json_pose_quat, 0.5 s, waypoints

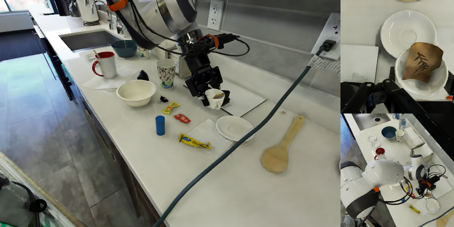R 541 -289 77, -19 -59 -78, -95 31 0, 61. Camera 80 -399 393, 66 40 -64, 51 -86 0
{"arm": {"position": [0.541, -0.289, 0.077], "rotation": [0.267, 0.557, -0.763, 0.193], "gripper": 0.061}}

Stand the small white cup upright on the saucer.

{"arm": {"position": [0.521, -0.360, 0.065], "rotation": [0.265, 0.560, -0.761, 0.192], "gripper": 0.021}}
